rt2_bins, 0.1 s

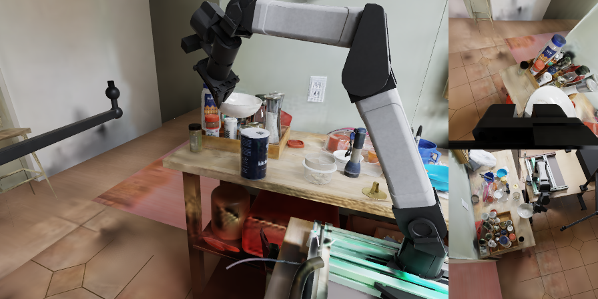R 493 83 223, 69 -21 -69, -2 -96 27, 3. Camera -39 482 363, 73 -57 -38, -62 -79 0

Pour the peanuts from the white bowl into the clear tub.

0 139 135 120 127 129 150 255
